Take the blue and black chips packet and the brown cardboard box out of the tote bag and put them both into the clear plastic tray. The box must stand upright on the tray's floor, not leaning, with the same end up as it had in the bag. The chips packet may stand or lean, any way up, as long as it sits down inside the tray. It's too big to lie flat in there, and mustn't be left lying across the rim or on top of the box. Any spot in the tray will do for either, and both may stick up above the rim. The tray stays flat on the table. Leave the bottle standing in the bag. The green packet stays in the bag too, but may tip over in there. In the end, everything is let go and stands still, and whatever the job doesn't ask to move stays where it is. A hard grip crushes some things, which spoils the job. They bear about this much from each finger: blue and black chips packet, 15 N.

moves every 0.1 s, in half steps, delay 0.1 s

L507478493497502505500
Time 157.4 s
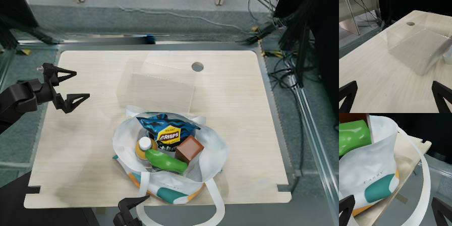C562 R498660262577536553557499418099e407671188 L433659360577535553556499417099e331671304

L514460488494504513500
L531410480494508513500
L538386473494512515500
L546378466495512514500
L550390460492512514500
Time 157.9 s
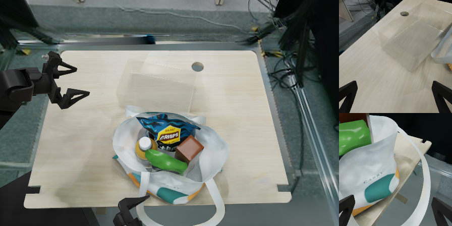C562 R498660262577536553557499418099e407671188 L438647355571554544552501415099e344669313

L564408447492512514500
L573418441495512504500
L549458454494508505500
L533488467497506522500e506214834
L519498497510502534500e540194770
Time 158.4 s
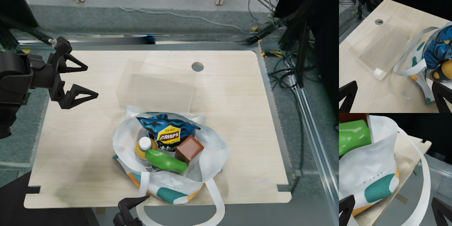C562 R498660262577536553557499418099e407671188 L453627340573561530543492410099e367653336

L530496485505500531500e580244644
L541498473505500528500e593318555
L551486472507502517500
L554494462498502513500
L558494445495506514500
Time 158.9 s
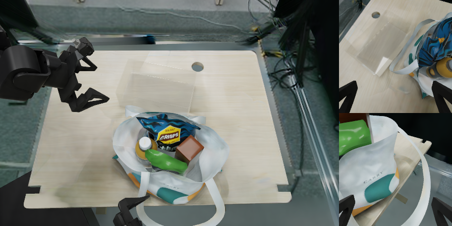C562 R498660262577536553557499418099e407671188 L461623334562573529542501409099e382606367

L559482454495504511500
L560478459497502508500
L556486459496502509500
L549490461498502510500e555452467
L543488469497502508500e545452471
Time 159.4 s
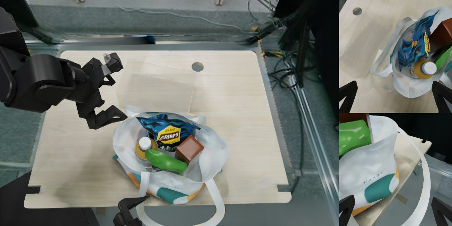C562 R498660262577536553557499418099e407671188 L474620321555581522537500407099e398596360

L538484478499500504500
L526492484
L520498485499500504500
L518498485e519464487
L519496487499500504500e519456487
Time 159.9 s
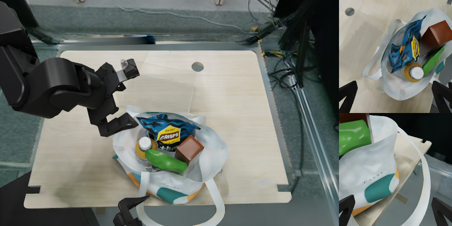C562 R498660262577536553557499418099e407671188 L480619316552583519536499407099e405589355

L519484491
L518494488499500502500
L516498484
L515498486498500503500e515468486
L511498488e511462488
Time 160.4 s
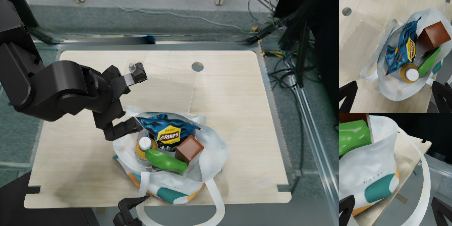C562 R498660262577536553557499418099e407671188 L483619314550585518535499406099e407583353

L512484501
L507498497
L503502495
L503502495
L505502493
L503502495
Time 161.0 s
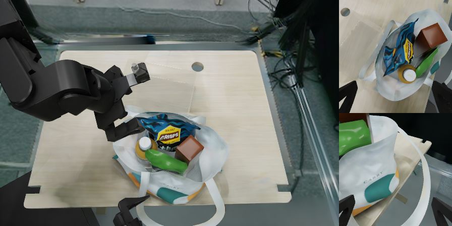C562 R498660262577536553557499418099e407671188 L484617313550584519535500406099e408579352

hold
hold
hold
L507516500496500509500
L516532499492500519500
L529548503490498528500
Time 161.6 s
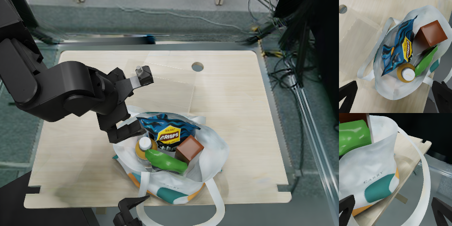C562 R498660262577536553557499418099e407671188 L485619313546587517534500406099e410579351

L532566503489496534500e529496466
L523544509493494520500e520486475
L522536520500494510500
L523534516499498509500
L521546508496498512500
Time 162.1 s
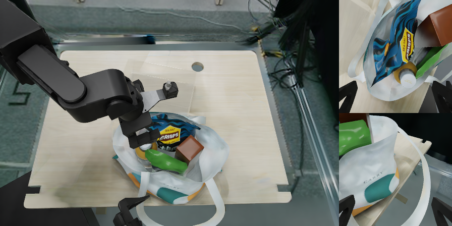C562 R498660262577536553557499418099e407671188 L491631313528595511535500406099e414580345

L513548502495498511500e515504479
L507534505498496506500e509494487
L507518515506498502500
L507512507
L508516503
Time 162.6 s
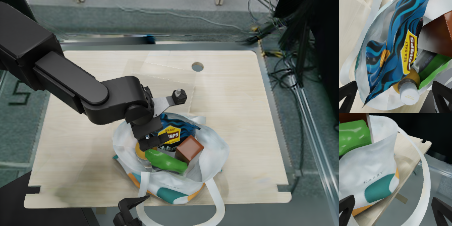C562 R498660262577536553557499418099e407671188 L493639313522597508536499407099e417581342

L505518503
L502522501
L502524501
L502522501e503502495
L502520501e503498495
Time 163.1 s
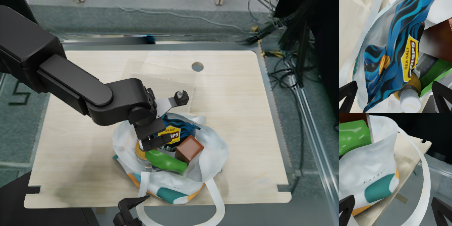C562 R498660262577536553557499418099e407671188 L495642313523597508536499407099e418582341

L500510503
hold
hold
hold
L503506502501502498500
L507512505504504498500
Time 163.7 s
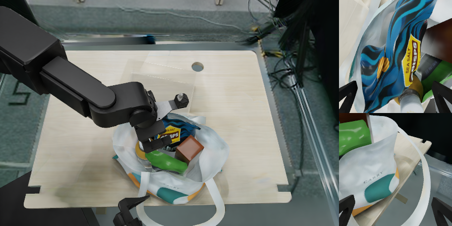C562 R498660262577536553557499418099e407671188 L495645313522597508536500407099e418583340

L505522506
L504534505
L500538507
L499534512
L501522513
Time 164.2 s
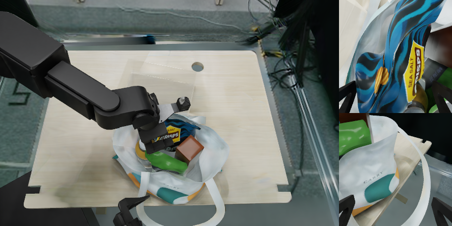C562 R498660262577536553557499418099e407671188 L497649315523597509534500406099e419585339

L500518510
L498514506499500502495
L498510503499500502495
L498508503500498500494
L496506502500498500494
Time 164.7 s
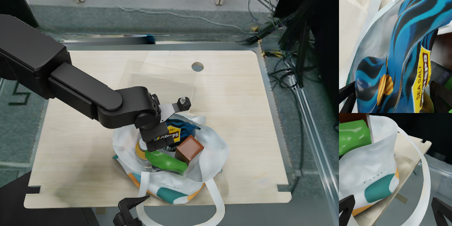C562 R498660262577536553557499418099e407671188 L497651316523597509534500406094e419587339

L497506500499500502494
L497504500499500502494
L499504502500500500494
L499504502500500500494
L497504500500500500494
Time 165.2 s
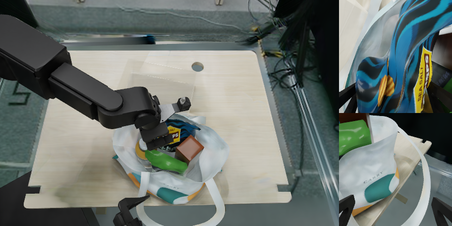C562 R498660262577536553557499418099e407671188 L497652316523597509534500406085e418587339

L497504500500500500494
L497504500499500502494
L497502500499500502495
L497502500500500500507
L498494499
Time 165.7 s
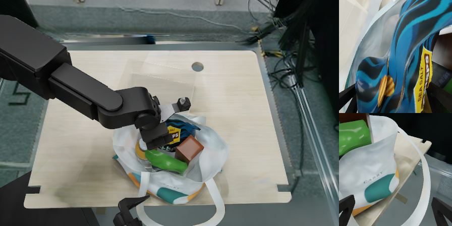C562 R498660262577536553557499418099e407671188 L497652316523597509534500406083e418587339

L500484497
L498466499
L501448498
L504428501
L507414505
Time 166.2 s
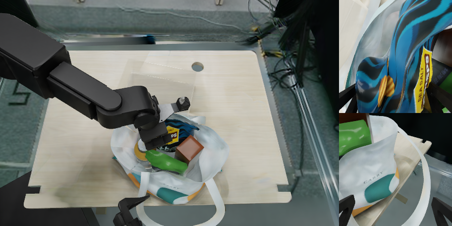C562 R498660262577536553557499418099e407671188 L496649315521597509534501406083e418585339

L505404506
L505398506
L507386507
L508378506502500494500
L504376515502500494500
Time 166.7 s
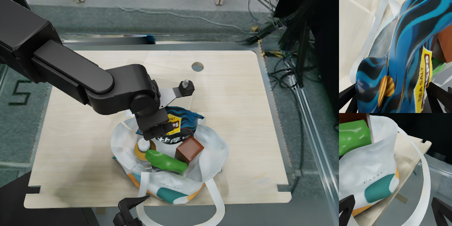C562 R498660262577536553557499418099e407671188 L496630315520598509534502406083e418572340

L501378523502500494500
L500398534505500493500e475416504
L500418542505500493500e472424505
L500446542509498494500
L499472529
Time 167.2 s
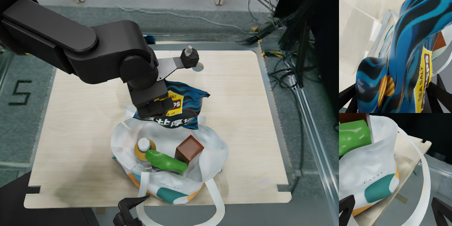C562 R498660262577536553557499418099e407671188 L496610318522597509532501405083e414557340

L501484516
L502486511
L502486511
L502486511
L502488511
L500488510
L500490507
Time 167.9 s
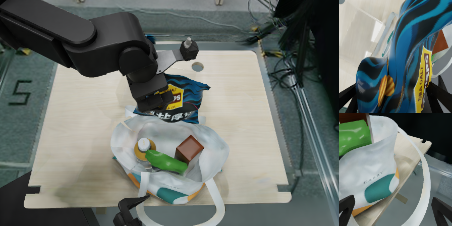C562 R498660262577536553557499418099e407671188 L496608320523597510533502406083e413555340

L500494503
hold
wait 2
L497502525503502500500
L494506550506504499500
L490510574507502500500
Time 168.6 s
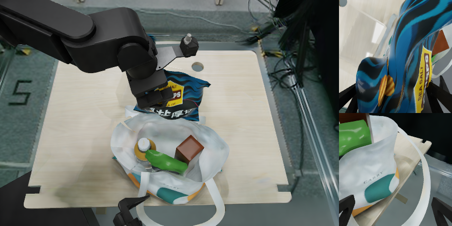C562 R498660262577536553557499418099e407671188 L495607323524597510531503405083e412555342

L490512581507504500500
L490514574507504500500e477492523
L489518575508502499500e478492521
L488514577510502500500
L489510578508502499500
